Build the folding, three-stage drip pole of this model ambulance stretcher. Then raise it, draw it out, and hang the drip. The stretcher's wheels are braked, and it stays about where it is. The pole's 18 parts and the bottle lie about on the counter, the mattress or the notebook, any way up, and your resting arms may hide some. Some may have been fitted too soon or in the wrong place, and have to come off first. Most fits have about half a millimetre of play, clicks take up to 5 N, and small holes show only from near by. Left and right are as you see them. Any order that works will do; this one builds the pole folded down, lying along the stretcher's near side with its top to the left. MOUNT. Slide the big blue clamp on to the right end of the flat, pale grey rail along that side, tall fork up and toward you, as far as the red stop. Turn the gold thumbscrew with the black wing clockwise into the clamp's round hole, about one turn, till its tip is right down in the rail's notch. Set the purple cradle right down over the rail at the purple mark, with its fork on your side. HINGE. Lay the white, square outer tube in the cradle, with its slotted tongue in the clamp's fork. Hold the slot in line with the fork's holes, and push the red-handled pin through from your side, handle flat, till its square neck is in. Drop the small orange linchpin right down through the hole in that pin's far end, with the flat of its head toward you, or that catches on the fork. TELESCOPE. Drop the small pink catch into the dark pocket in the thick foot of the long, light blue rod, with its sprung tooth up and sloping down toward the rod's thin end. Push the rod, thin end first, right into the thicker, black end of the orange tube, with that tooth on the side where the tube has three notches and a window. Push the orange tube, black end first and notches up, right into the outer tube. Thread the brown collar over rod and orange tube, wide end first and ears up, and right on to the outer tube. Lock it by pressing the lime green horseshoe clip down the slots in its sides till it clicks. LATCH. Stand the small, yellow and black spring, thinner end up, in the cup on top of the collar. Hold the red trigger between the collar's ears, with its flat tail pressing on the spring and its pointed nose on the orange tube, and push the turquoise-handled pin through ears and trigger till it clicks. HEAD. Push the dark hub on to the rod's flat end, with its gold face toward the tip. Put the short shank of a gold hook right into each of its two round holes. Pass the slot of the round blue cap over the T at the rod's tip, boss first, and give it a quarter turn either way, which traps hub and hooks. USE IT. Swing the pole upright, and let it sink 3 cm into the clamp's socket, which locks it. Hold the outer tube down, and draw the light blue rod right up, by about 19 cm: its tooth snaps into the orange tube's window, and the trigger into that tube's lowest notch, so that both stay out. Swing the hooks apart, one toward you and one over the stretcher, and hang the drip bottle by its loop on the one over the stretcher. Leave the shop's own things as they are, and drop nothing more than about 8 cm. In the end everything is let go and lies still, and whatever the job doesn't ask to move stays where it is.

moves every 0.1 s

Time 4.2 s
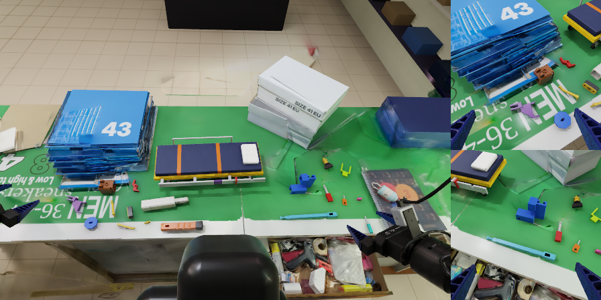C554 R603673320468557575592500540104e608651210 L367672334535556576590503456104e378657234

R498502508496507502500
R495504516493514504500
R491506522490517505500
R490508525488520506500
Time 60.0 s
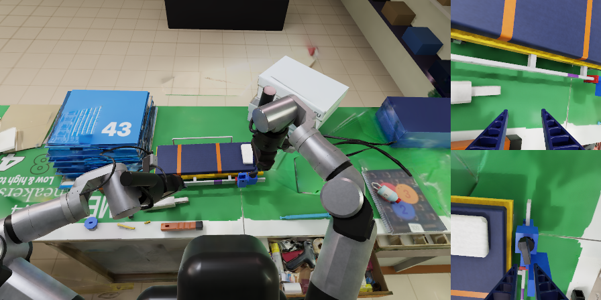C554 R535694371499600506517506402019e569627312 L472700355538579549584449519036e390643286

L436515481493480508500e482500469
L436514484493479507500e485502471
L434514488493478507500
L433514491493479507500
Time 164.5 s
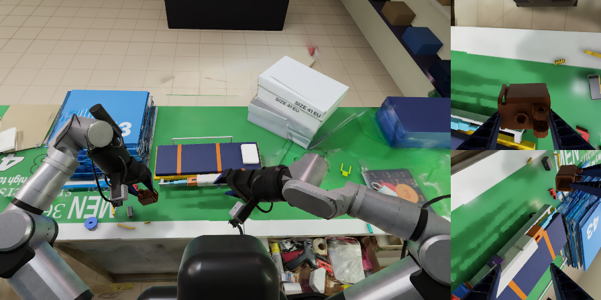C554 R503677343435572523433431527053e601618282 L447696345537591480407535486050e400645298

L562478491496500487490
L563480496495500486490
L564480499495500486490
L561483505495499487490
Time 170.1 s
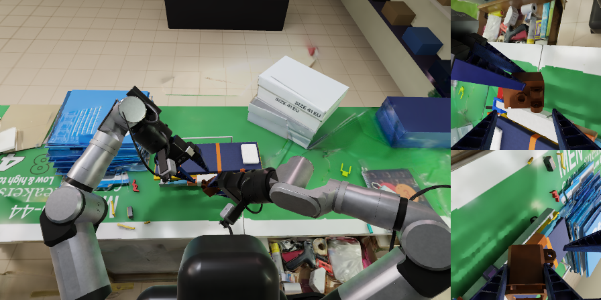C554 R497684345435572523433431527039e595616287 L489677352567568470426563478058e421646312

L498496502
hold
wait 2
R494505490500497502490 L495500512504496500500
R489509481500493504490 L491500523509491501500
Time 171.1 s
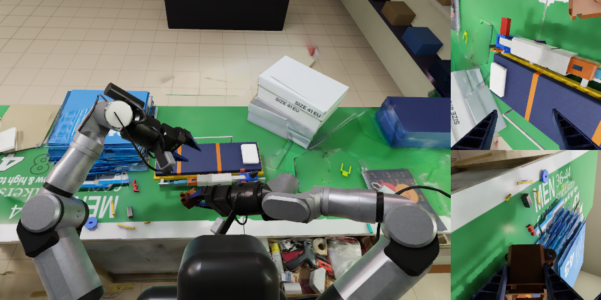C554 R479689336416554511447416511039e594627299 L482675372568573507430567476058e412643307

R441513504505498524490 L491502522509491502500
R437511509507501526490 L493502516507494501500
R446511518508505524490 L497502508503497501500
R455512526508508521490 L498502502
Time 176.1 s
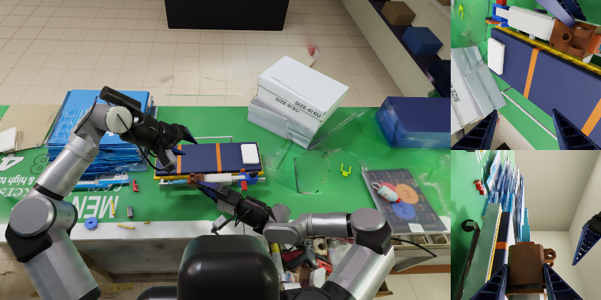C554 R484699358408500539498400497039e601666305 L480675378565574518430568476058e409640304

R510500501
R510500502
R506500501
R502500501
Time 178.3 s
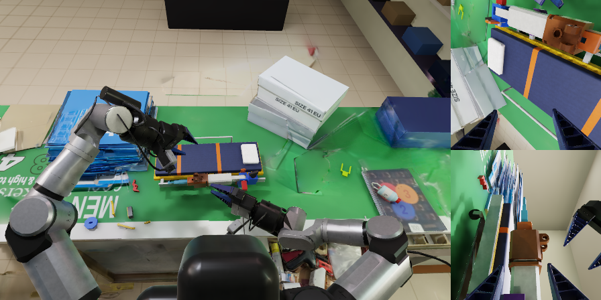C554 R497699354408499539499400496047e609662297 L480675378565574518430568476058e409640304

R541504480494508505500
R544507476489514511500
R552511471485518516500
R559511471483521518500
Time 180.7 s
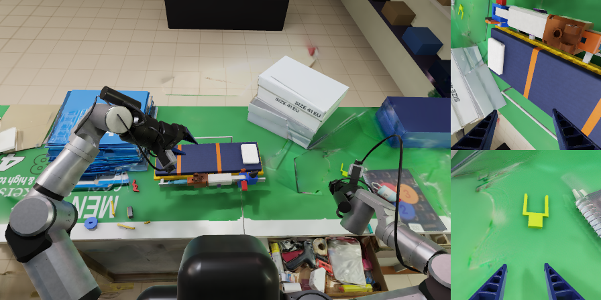C554 R626724376528562573595495468040e620643271 L480675378565574518430568476058e409640304

R522498526496508507500
R518497520498507504500
R508498511499503502500
R503497505
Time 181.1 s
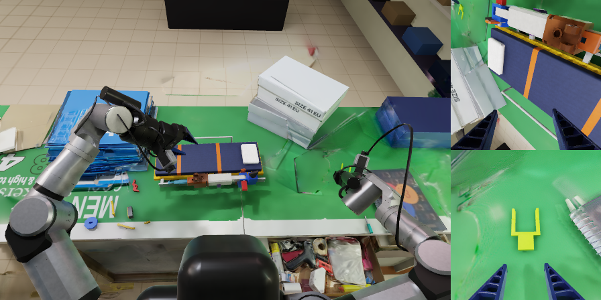C554 R632724384529568567592500460040e618645279 L480675378565574518430568476058e409640304

R501497501
R500497501
R500497501
R500498501
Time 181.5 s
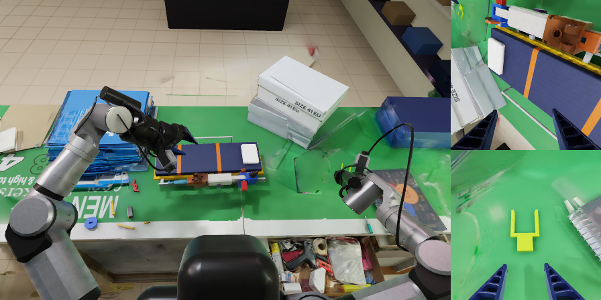C554 R632724384529568567592500460040e618645279 L480675378565574518430568476058e409640304

hold
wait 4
R501502503
R502504506
R503507506
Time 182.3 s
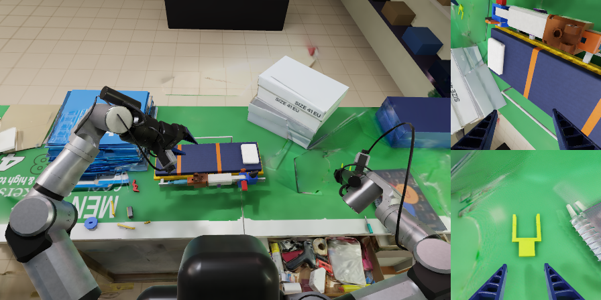C554 R632724386529567568592501460040e617646280 L480675378565574518430568476058e409640304

R503508504
R503507503
R502506503500501499500
R502506503
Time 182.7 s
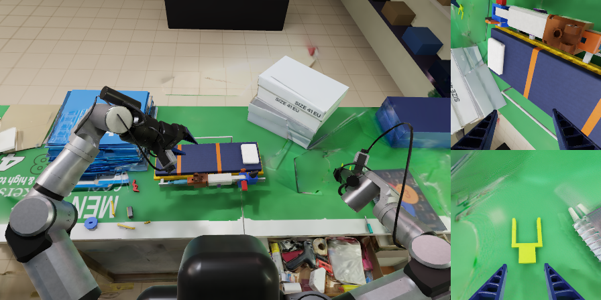C554 R633725388530567568592500460040e617647282 L480675378565574518430568476058e409640304

R502507502
R503506502
R502506501
R501506502
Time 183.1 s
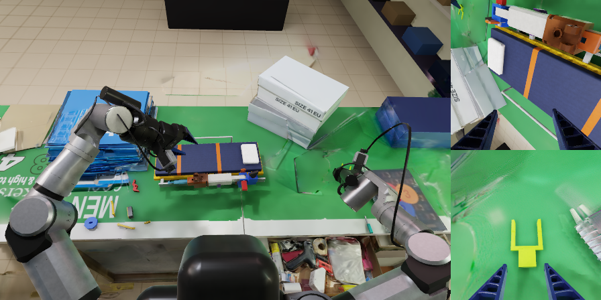C554 R634727389530567568591500460040e616648284 L480675378565574518430568476058e409640304

R502506502
R502505502
R503505501
R502506502
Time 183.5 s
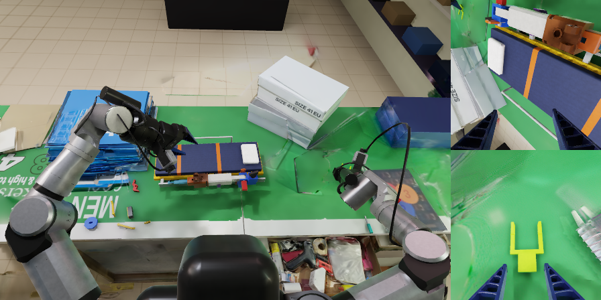C554 R634728391530567568591500460040e616648285 L480675378565574518430568476058e409640304

R502506502
R501506502
R502505501
R501504500500500500460
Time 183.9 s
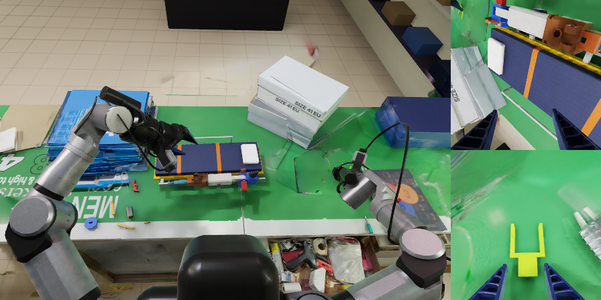C554 R635729392530567568591500460040e615649286 L480675378565574518430568476058e409640304

R501503499500500500460
R501503499499500500475
R500503499499500500495
R501502499
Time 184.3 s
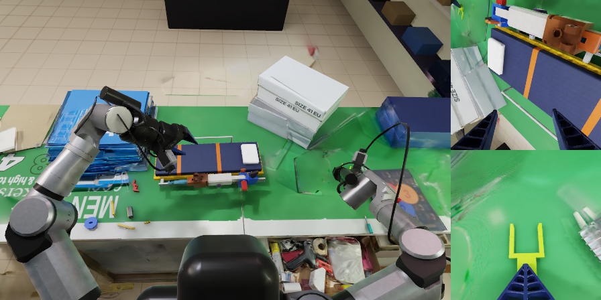C554 R635729392530567568591500460000e615649286 L480675378565574518430568476058e409640304

R500502499
R500502499
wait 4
R500501499500500500536
R500501499500500500536
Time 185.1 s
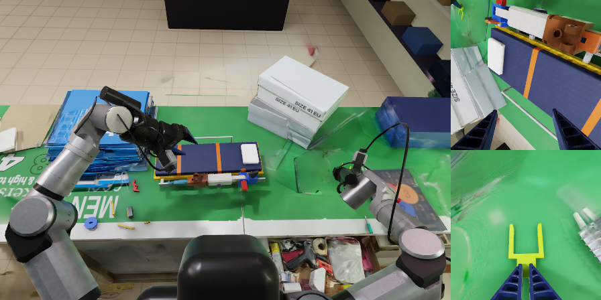C554 R635729392530566568592500460009e615649286 L480675378565574518430568476058e409640304

R500501499500500500527
R500500500500500500507
R499497502
R499497502
R500497502
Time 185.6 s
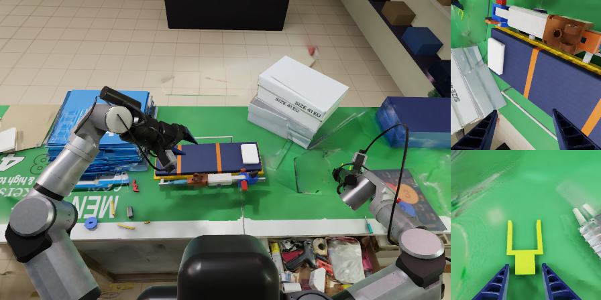C554 R635730391530567568591500460036e615649286 L480675378565574518430568476058e409640304

R500498501
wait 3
R497492492
R493484484
R493483486
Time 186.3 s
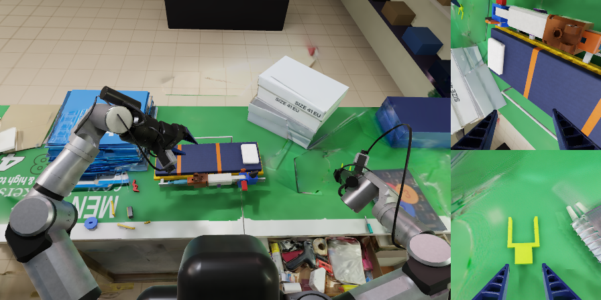C554 R634727388530567568591500459036e617647283 L480675378565574518430568476058e409640304

R493486491
R497492495
R499498498
hold
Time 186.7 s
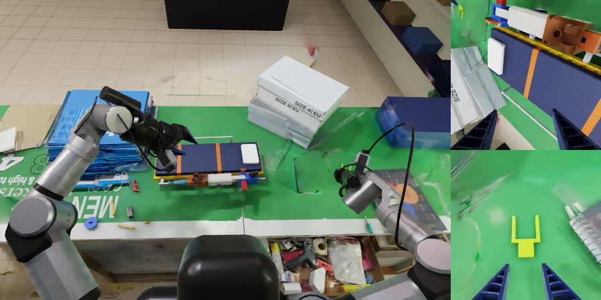C554 R632723386530567568592500460036e617645280 L480675378565574518430568476058e409640304

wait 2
R501504502
R502506504
R503507505
R503507504
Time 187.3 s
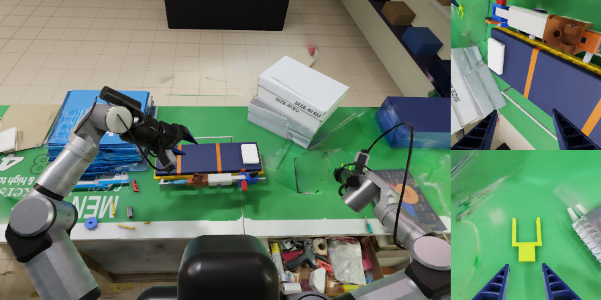C554 R633724388530566569592500460036e617646282 L480675378565574518430568476058e409640304

R503507504
R502507504
R503506503
R502505502
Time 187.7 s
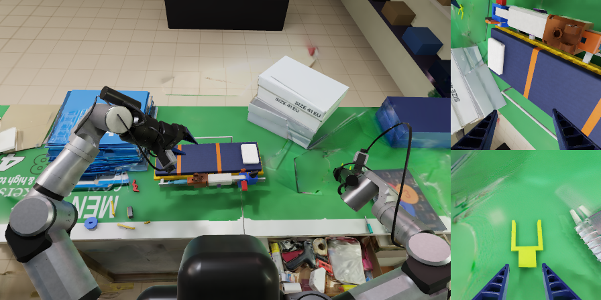C554 R634726389530566568592500460036e616648284 L480675378565574518430568476058e409640304

R502505502
R501505502
R502505502
R502505502
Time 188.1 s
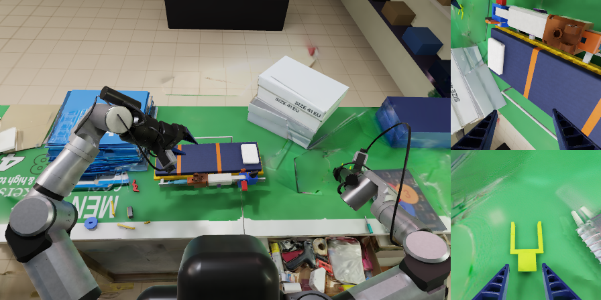C554 R634728390530566568592500460036e616648285 L480675378565574518430568476058e409640304

R502505502
R502505502
R502505503
R502505503
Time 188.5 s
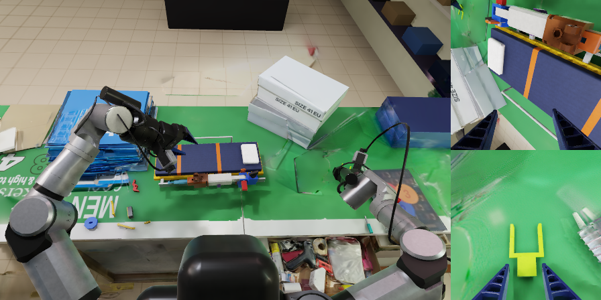C554 R635729392530566568592500460036e615649286 L480675378565574518430568476058e409640304

R502505502
R502504501
R501503501499500500464
R500502500499500500464
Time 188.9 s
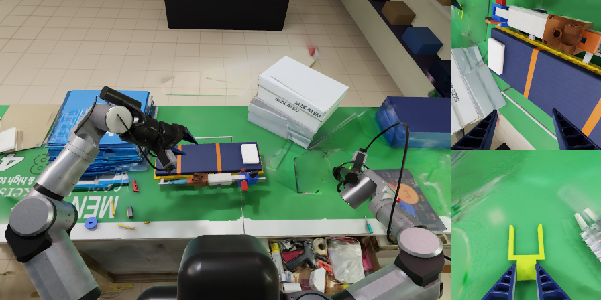C554 R635730392530567568592500460021e615650287 L480675378565574518430568476058e409640304

R501502500499500500478
R500501500500500500482
R500501500500500500482
R500501499500500500483
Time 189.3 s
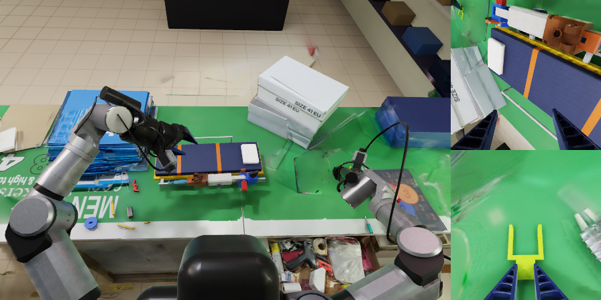C554 R635730392530567568592500460019e615650287 L480675378565574518430568476058e409640304

hold
hold
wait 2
R499486499499500501490 L508504500500497492500
R498471499 L516508501499494484500
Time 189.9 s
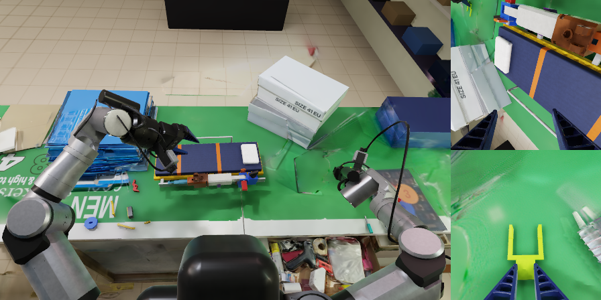C554 R635729391529568567592500460019e615649287 L481675378569570520434571475058e408641303

R488451500496504507490 L519515499497493481500
R476442498493508513490 L522515499497493479500
R464436500493509515490 L518513499498494483500
R458440496492509515490 L513511498499496488500
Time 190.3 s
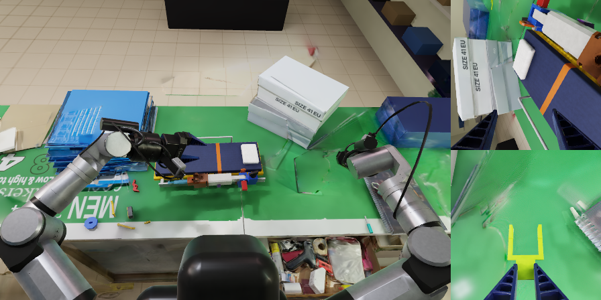C554 R625707388524581554585510449019e612642288 L490680379584548527461586467058e400651300

R448446496492508515490 L507504498499499494500
R446452493492509515490 L501502499
R440459492491508515490 Le501493499
R438462491491508514490 Le500492498
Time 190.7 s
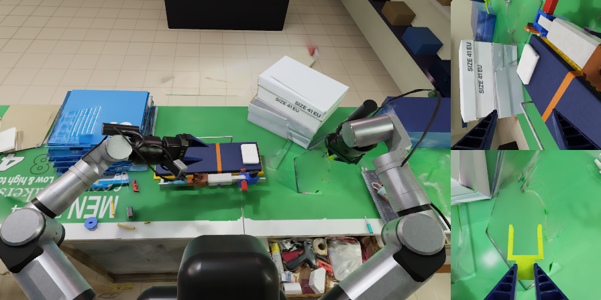C554 R605691384513590541576518438019e605636295 L491681378585545526464587466058e399652300

R435468490492508514490
R435472489492508514490
R434477489492508513490
R433479489492508513490
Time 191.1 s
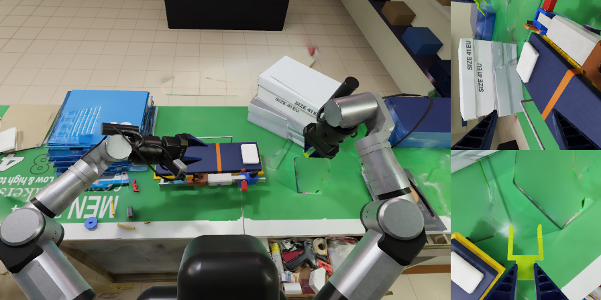C554 R578681379499596528563522426019e593632303 L490681378585545526464587466058e399651299

R431482487492507513490
R431485487492508514490
R431488487491507514490e475490508
R431490487491507514490e476490507
